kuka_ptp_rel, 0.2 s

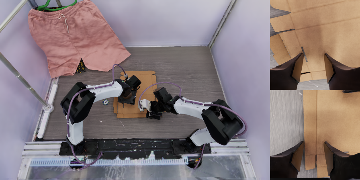R joints 37 82 33 -13 -26 -49, 195 -93 21, 8 61 -79, 99 2 11, 45. L joints -46 111 71 -35 -13 -34, 274 45 19, 33 -4 -94, -19 -98 -3, 49. Camera -170 -9 944, 50 0 -87, -1 -100 -1

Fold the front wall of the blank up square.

R: PTP_REL {A1 -0.47, A2 0.54, A3 0.49, A4 -0.14, A5 -0.23, A6 -0.41}
R: GRIP(44.8)
L: GRIP(50.0)
